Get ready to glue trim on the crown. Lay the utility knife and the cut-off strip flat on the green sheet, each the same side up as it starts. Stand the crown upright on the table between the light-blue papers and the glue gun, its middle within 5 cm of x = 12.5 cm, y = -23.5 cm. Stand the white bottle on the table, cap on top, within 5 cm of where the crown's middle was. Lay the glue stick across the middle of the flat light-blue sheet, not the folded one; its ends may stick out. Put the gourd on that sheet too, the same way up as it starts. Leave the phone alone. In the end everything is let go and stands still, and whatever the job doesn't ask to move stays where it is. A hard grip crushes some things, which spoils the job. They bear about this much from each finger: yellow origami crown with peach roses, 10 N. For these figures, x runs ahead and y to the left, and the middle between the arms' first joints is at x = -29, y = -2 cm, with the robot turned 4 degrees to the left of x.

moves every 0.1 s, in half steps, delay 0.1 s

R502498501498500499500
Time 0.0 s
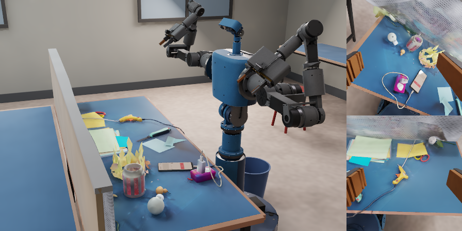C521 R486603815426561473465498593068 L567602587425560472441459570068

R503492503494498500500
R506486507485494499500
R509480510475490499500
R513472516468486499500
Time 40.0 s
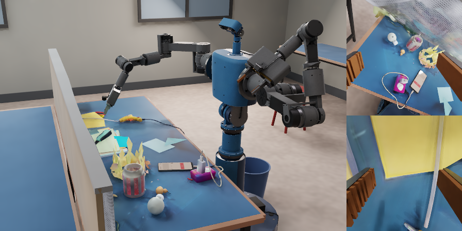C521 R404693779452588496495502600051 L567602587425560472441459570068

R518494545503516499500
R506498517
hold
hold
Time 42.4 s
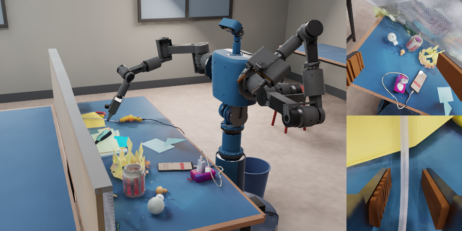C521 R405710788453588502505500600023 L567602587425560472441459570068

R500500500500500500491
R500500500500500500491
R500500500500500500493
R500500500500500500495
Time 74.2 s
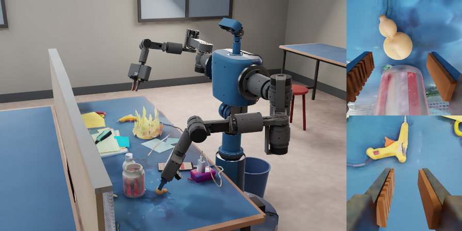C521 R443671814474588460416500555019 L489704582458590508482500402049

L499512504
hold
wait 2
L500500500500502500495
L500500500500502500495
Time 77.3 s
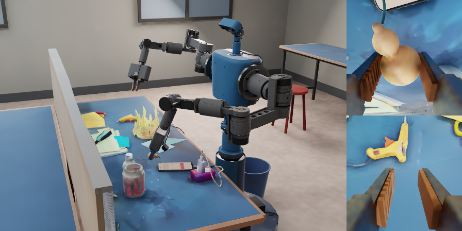C521 R443671814474588460416500555019 L477701649463593508480501402031

L527496672500506506500
L533494648501504504500
L533494621501504504500
L527496591501504504500
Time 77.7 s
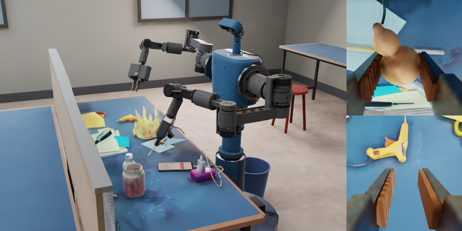C521 R443671814474588460416500555019 L483700683460591509478500402031

L518498551
L508498520
hold
hold
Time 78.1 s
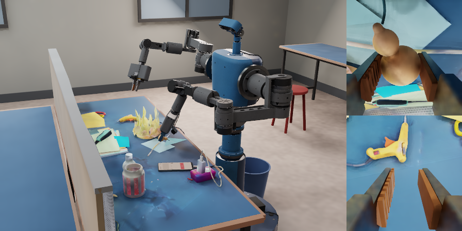C521 R443671814474588460416500555019 L486700693459591510477500403031

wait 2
L499518497
L499552496
L504558495
L503528497
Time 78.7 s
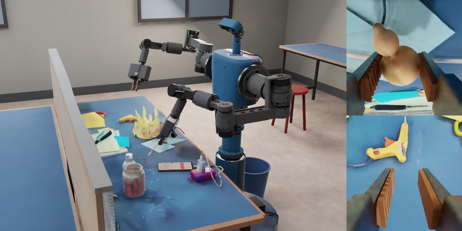C521 R443671814474588460416500555019 L486706692459591510477500403031

L500506500
hold
hold
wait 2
L500500500502500501514
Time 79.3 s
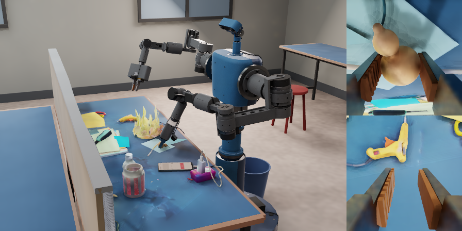C521 R443671814474588460416500555019 L486708692459591510477500403031

L500500500502500501512
hold
hold
hold
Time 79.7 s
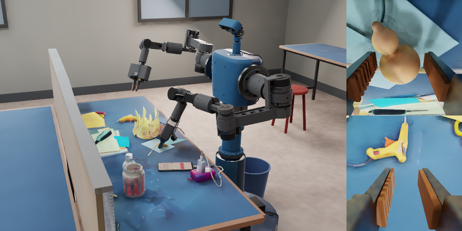C521 R443671814474588460416500555019 L486708692459590510477500403043

hold
L500450500
L500402500
L498386499
L498386499
L500438500
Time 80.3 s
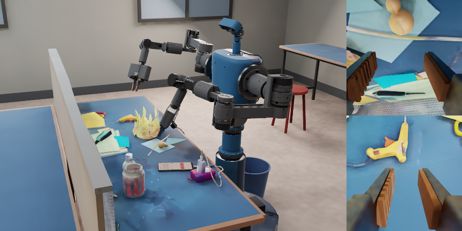C521 R443671814474588460416500555019 L486689692458590510477500403043

L500486500
hold
hold
hold
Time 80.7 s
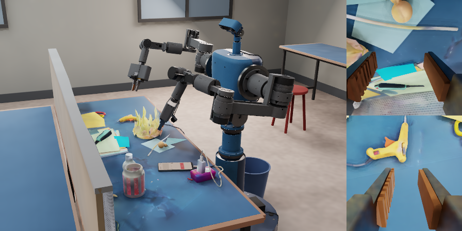C521 R443671814474588460416500555019 L486683692458590510477500403043

hold
hold
hold
hold
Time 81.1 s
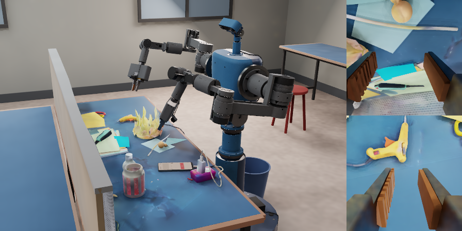C521 R443671814474588460416500555019 L486683692458590510477500403043

hold
hold
hold
hold
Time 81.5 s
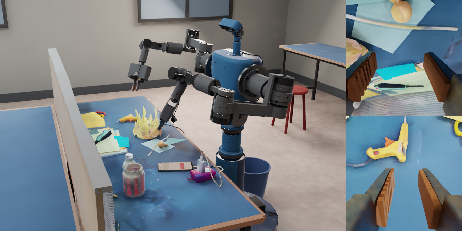C521 R443671814474588460416500555019 L486683692458590510477500403043

hold
hold
hold
hold
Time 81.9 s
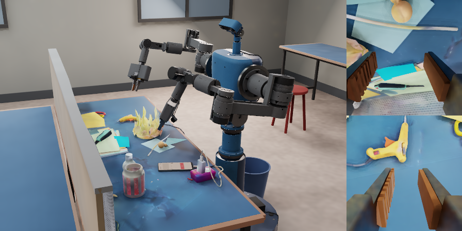C521 R443671814474588460416500555019 L486683692458590510477500403043

done
